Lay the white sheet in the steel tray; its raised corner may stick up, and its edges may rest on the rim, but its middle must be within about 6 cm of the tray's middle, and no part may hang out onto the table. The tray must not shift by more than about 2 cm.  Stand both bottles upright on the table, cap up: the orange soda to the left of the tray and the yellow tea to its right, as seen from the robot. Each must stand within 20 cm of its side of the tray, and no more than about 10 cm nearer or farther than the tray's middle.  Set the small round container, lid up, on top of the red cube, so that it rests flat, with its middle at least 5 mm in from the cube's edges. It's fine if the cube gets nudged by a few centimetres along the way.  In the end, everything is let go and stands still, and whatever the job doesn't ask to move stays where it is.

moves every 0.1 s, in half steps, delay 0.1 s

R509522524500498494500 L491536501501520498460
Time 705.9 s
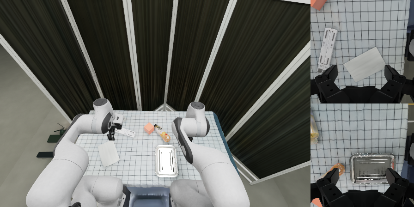C548 R555711359502600499497499400085e548625242 L430709363501600500497500400085e424626245

R517542550500496487500 L482570505499538496460
R529576585499492477500 L467624506499564491460
R539604612498490468500 L458664505495582490463
R544622630497488465500 L454688504493592489472
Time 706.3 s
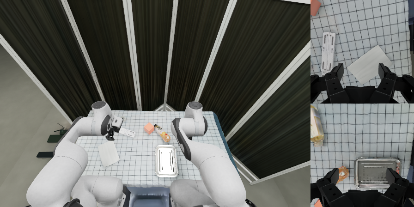C548 R558717367511599502501502400085e548622252 L426720364505600500472501404055e422624250

R545630639495488465500 L456694507492598491481
R545632645495488465500 L457692509492598493489
R544630649497488465500 L456688511491598495500
R544630651498488468500 L458664512490586499500
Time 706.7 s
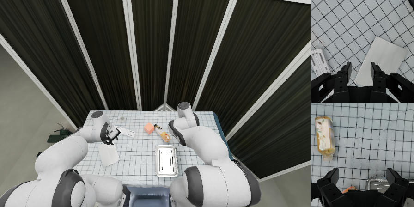C548 R564731383527596503507501400085e548618274 L421744364509599495435503424036e418619266

R541630652500490468500 L460644512489574501500
R540628650502490469500 L475596513491548501500
R538628649504490470500 L486556517496528501500
R533614633504492474500 L494526517498514499500
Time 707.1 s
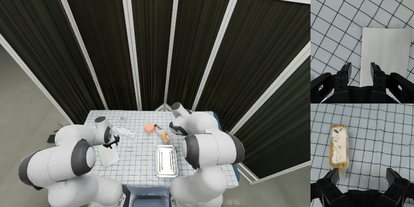C548 R571748402544590506514499401085e552622303 L416763364507599488414500450036e419617288

R528600616505492478500 L498510514501506498500
R518568580504496487500 L499504510
R511538550503498490500 L500504506
R505516529502500494500 L501506503
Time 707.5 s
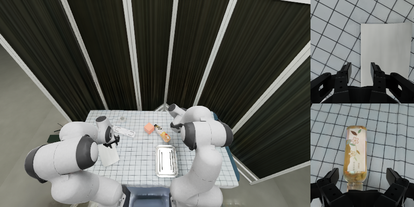C548 R574761415551585509518499402085e555630321 L415764365506599487412500453036e420618292

R505502518 L502506501
R505500510 L502506501
R504502506 L500504500
R504506501
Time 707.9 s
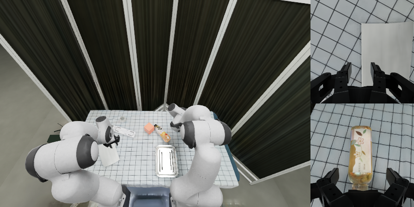C548 R574762418552585510518500402085e555632323 L415765365507599487412500453036e420618293

R504506501
R502506501
hold
hold
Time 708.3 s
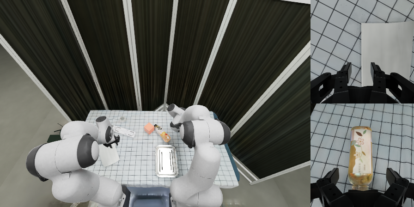C548 R575763418553584509518500402085e554633324 L415765366507599487412500453036e420618293

hold
hold
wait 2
R518532504 L491532508
R535564509500504500500 L483566513
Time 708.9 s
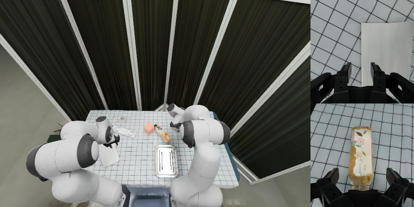C548 R575763419554584509518500402085e555634326 L415765366507599488412501453036e421619296

R548588514 L484592510
R551602519 L487608502
R537588521 L492594499496502507500
R525568519503500505500 L498574499496504505500
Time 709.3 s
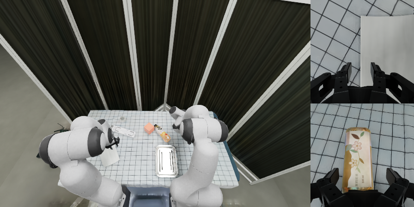C548 R582773418556583507515498401085e556638331 L413775366509599489412503452036e424621305

R511540518504498506500 L503546503497504503500
R499518516504498508500 L506524506
R496506513506498508500 L504510508
R494502511504498508500 L504502506
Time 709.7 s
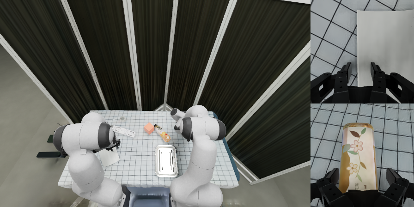C548 R585779420556582506515497401085e557642335 L413783366507599487412500453036e427624315

R493502508504498508500 L505502504
R494504506504498508500 L506502502
R497504503503498505500 L504502501
hold
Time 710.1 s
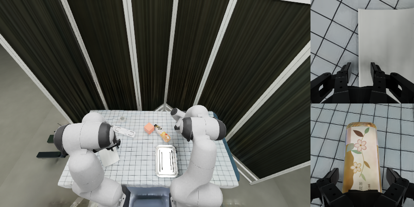C548 R585779421555583508515499401085e557642335 L413783366507599488412500453036e427624315

R499504497
R499502496
R497502495
R497500495
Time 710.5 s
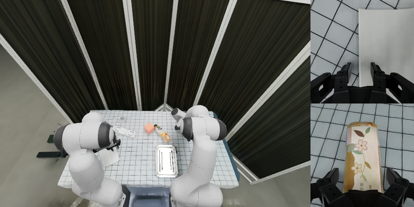C548 R585779421554584508516500401085e558643335 L413783366507599488412500453036e427624315

hold
hold
hold
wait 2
R498498499500500500460 L500500500500500500464
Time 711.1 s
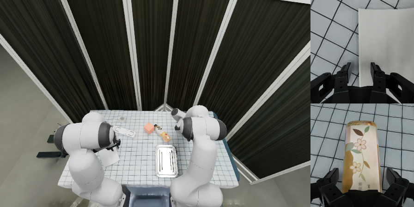C548 R585780421554584508516500401085e558643335 L413783367507599488412500453036e427625316

R498496499500500500460 L500498500500500500464
R500496500500500500460 L500498500500500500467
R500496500500500500460 L500498500500500500476
R500496500500500500460 L501498498500500500485
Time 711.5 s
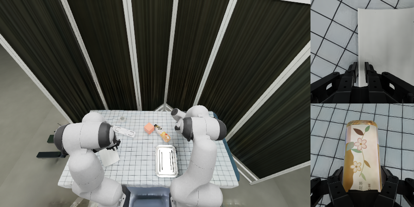C548 R584780421554584509516500401060e558643335 L413783367507599488412500453009e427625316

R501498498500500500460 L501500498500500500491
R501498498500500500460 L501500498500500500491
R501498498500500500460 L501500498500500500491
hold
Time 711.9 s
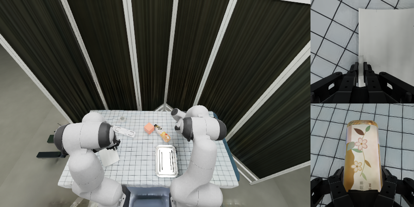C548 R584780421554584509516500401060e558642334 L413783367507599488412500453009e427624315

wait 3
R501462492500500506490 L512466495
R501426485498500514490 L523434493500502500491
R498382466495502530490 L571414481500508500491
R497348451495502542490 L616404466501512498491
R496356434493500553490 L657424450499516496491
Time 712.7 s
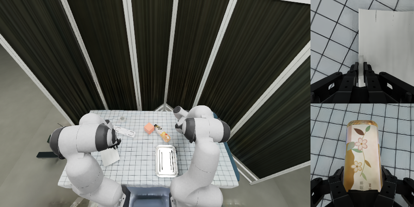C548 R584770418543590505515499401060e560636327 L419776367505599487410499457009e427622308

R495378418494498557490 L675448439499520497491
R492414409494498559490 L681470435498522499491
R485444409493496561490 L677484435497522501491
R482460406493496567490 L672490438497522501491
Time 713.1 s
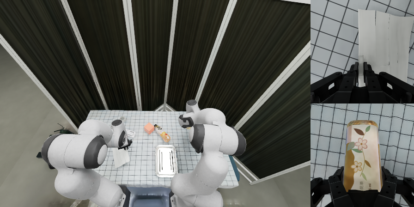C548 R584755408518598502514499401060e562626312 L443771361505599488405501467009e428619298

R480464401492498571490 L670492444498520499491
R478466388489498579490 L670492448498520499491
R476464381489498585490 L670492454500520500491
R473468376489496591490 L673496459499518502491
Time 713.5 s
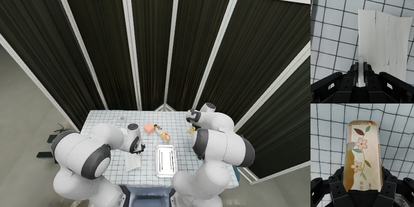C548 R583752388476597494514497401060e563622302 L473769351504599487402501482009e434619296

R474474374491498594490 L675500460497518501491
R475484376493500594490 L676508463497518503491
R475492383493500592490 L677512465494516504491
R478516411496502578490 L679522474494512504491
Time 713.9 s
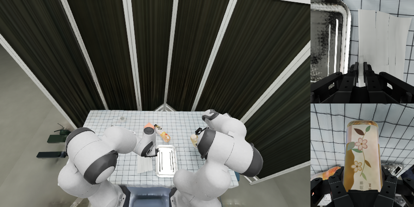C548 R581750364437577487516496401060e569623300 L499769345503599489400502494009e443621297

R480536439497502566490 L678532484494510504491
R481548475502502547490 L673544497494504506491
R483548501502500534490 L668554506496502507491
R487538521503500522490 L645554513498500508491
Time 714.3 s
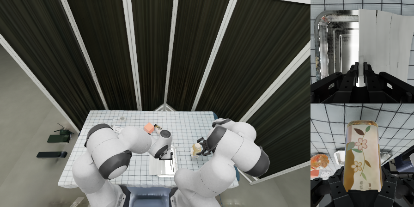C548 R579758352421560485516497401060e578627303 L525772341504599487400504499009e456626304

R494528532503502516490 L625550515498498508491
R499518535505502512490 L579536515498498508491
R501514536506504508490 L542520514499498508491
R502508534506504508490 L515508513499498508491
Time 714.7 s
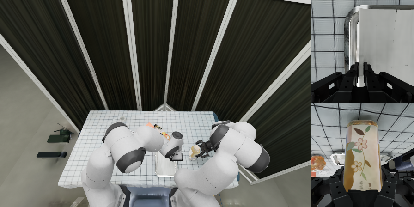C548 R578762352419556484517497402060e583630307 L540778341503599486400503499009e466633309

R500504532506504506490 L501498511499498508491
R500500532506502506490 L497494510500498506491
R499500529504504506490 L497494510502498507491
R499498529504504506490 L497494510503498505491
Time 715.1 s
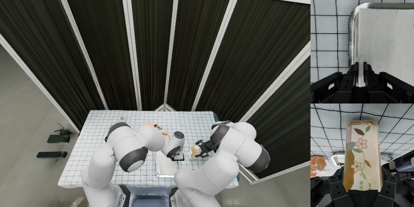C548 R579763352419556484517497402060e584631307 L541779342502599485400502499009e468635310

R499498529504504506490 L496496507
R500500525504502506490 L497498503
R499500516
R499498508
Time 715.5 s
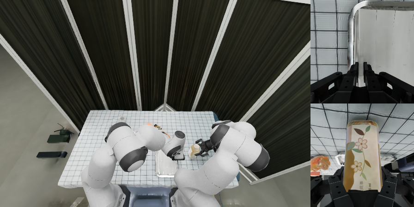C548 R579763356418556487516500401060e584632308 L541778343500599486400500498009e467635311

R498496499
R499494497
R497492495
R499494497
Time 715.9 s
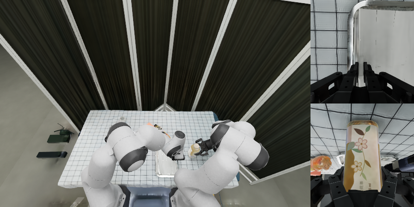C548 R579763356417554487516500401060e585632309 L541778343500599486400500498009e467635310

R499496497
R498496499
hold
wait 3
R500498500500500500525 L497500501500500500540
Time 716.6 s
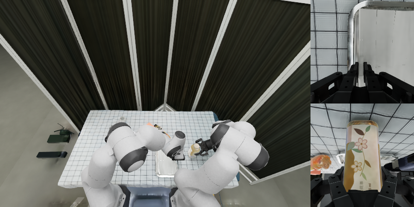C548 R579763356417554487516500401060e585632309 L541778343500599486400500498009e468635310

R500498500500500500525 L498500499500500500540
R500498500500500500525 L498498499500500500540
R503500499499500497519 L500498500500500500540
R531486502499500497510 L499464504500500500540
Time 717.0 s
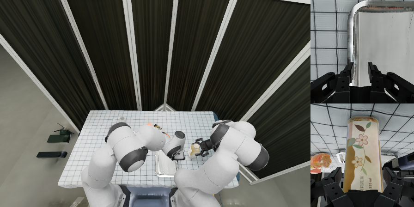C548 R578762356417554487516501401084e585632309 L541778343500599486400500498035e467634310

R559468506 L499428510500500500540
R594444526498504493500 L476386530500500500540
R623428542498508487500 L454354552502500501533
R599434585497520470500 L418354577504500499525
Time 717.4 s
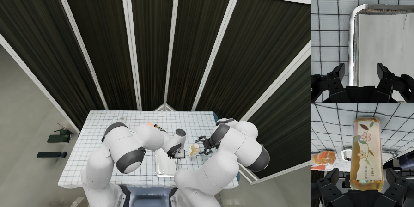C548 R588754361417555490513503401085e584631308 L540768346500599486400499498068e462630307

R563448623496530454500 L388368592504502499516
R504464649494538441500 L363400599504504499509
R461476666494546435500 L350426599504504499500
R416484654490548434500 L348454598504506499500
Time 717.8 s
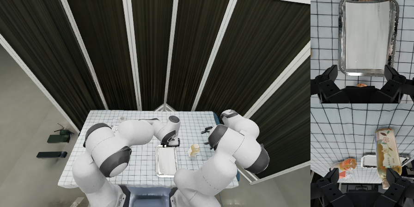C548 R595746382432573503497501400085e577627305 L523749362500599490400500496085e449624303

R392488631488550433500 L349472596503506499500
R384496599486548439500 L353486597503506499500
R387500577485546443500 L354494600503506499500
R404504557485540449500 L356496600503506499500
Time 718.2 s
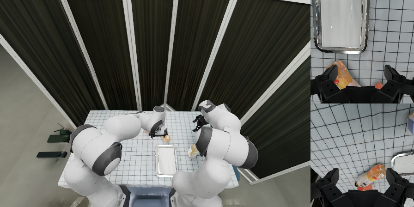C548 R576742403458590510474499403085e564623304 L500746379500600492400500496085e441621302

R416506553486538453500 L359498604503506499500
R426506552487536456500 L360498606504506499500
R430506555486534458500 L365498612504508499500
R425504564488532460500 L367500617504508499500
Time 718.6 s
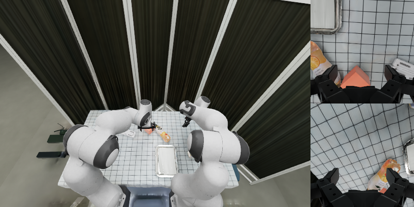C548 R561741410481598506458497409085e556622304 L477745394500600494400500495085e437621305

R416504576487532462500 L369504624504508499500
R399508577483534463500 L368512628502506501500
R385510574476536463500 L368518629502506501500
R365514559471540461500 L369532630502506501500
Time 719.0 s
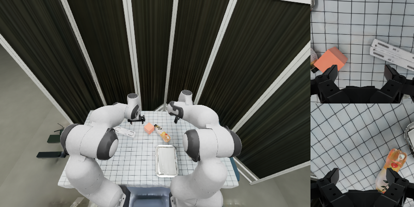C548 R548739416498600500446499416085e553624309 L458744409500600497400500496085e435623310

R349514550467542458500 L374546629500506500500
R344518527467540460500 L380570625501506498500
R343522512469538460500 L386588625501506496500
R370524506475534467500 L395606622502506494500
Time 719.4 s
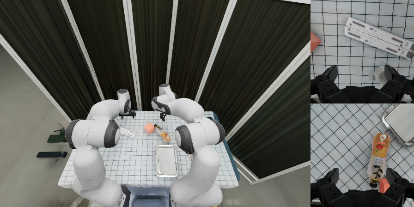C548 R520737416517596479429497430085e545632322 L434750426498600498400498496085e433630324

R394524508480528472500 L400616621504504495500
R442524517487518481500 L418610610504504495500
R479522527494512487500 L434598599504504495500
R505520529499508491500 L465568575504504493500
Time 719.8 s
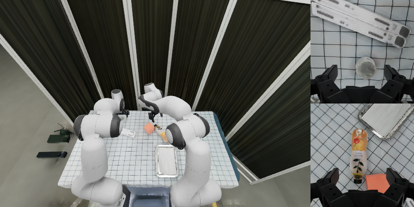C548 R505738414523592468422497437085e538639331 L418764438497600497400497497085e431639337

R514518528500506494500 L490542556504504493500
R512516523502502494500 L508522540505504491500
R506516519502502494500 L514510530505504491500
R504514514 L513508523505504491500
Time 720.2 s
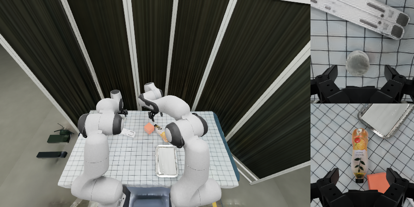C548 R507739416524592467421499439085e537641333 L416768443496600498400496497085e430645343

R501512509 L509510518505504491500
R498506506 L504512514504502493500
L501512511
R496496499 L500510506
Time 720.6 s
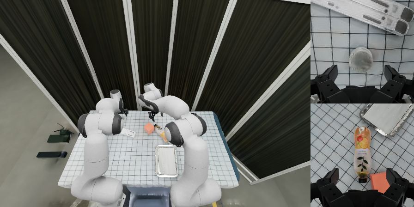C548 R507741417525591467420500439085e537643335 L417769445500600499400500498085e430646343

R499496497 L501504504
R501496498
R503498497 L502496501
R503498497 L503496499
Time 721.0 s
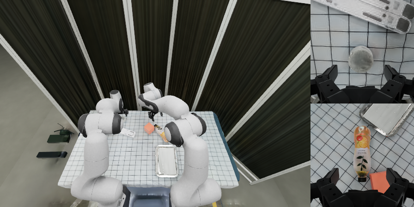C548 R506740418525591468421500439085e537643335 L417769445500600500400500499085e429646344

R503498497 L501498498
R503498497 L499498496
R503498497 L499498496
R503498497 L499498496
L499498496
L499498496
L499498496
L499498496
L499498496
R499500496 L499498496
L499498496
L499498496
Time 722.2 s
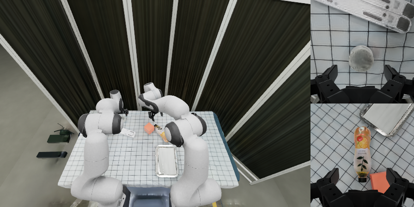C548 R507740417525591468421500439085e537643334 L417769446500600500400500499085e429646344

L501498496
L501498498
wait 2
R507536492497500497500 L500526500
R514570483492500493500 L499556502
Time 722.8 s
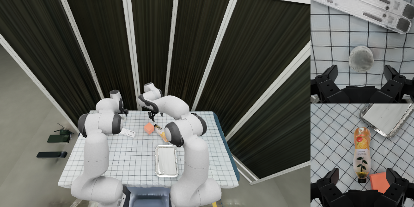C548 R507740417525591467421500439085e537643335 L417769445500600500400500499085e429647344

R526620471487500489500 L499576502
R533660469483500486500 L501590504
R535672469485500487500 L503582509
R535670471489500488500 L504568514
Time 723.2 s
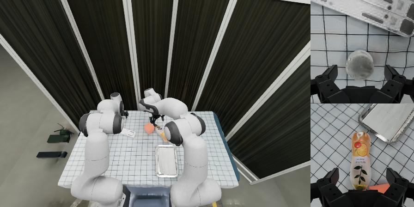C548 R512757409530586459421498439085e537647338 L416778443499600500400499498085e430649346

R529638476494500492500 L503544516
R526606479 L503526518
R518570489 L502516520
R514546496505500497500 L501512521
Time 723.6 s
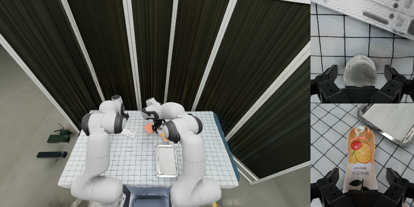C548 R516775403532583454421497439085e536653343 L417782443499600500400499499085e430652348

R507528504507500498500 L502512520
R503518509507500498500 L502512520
R503514511507500498500 L501514517
R503510511505500497500 L500514513
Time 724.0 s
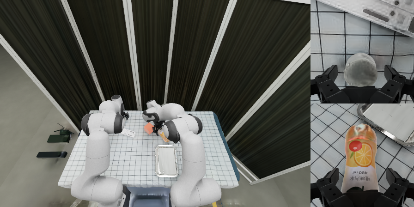C548 R517778402532583455421497439085e536653343 L417783445500600501400500498085e429652348

R503510511505500497500 L500510506
R503510511505500497500 L501506503
R501510511
R500508506 L501496498
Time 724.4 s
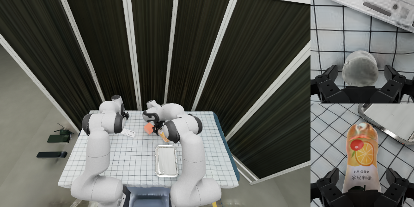C548 R517778403533584456421499439085e536653343 L417785446500600501400500498085e429654350

R497506503 L499494496
R497504501 L500494494
R499504502 L500496494
R499504502 L500496494
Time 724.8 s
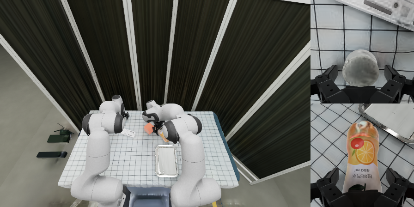C548 R517778404534584457421500438085e535654343 L417785446500600501400500498085e429654350

L500496494
L500496494
L499494496
L499494496
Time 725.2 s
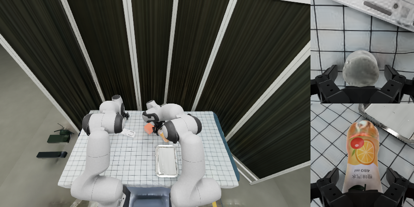C548 R517779403534584457421500438085e535654343 L417785446500600500400500498085e429654350

L499494496
L499494497
L499496497
L499498496
L499500496
L499502496
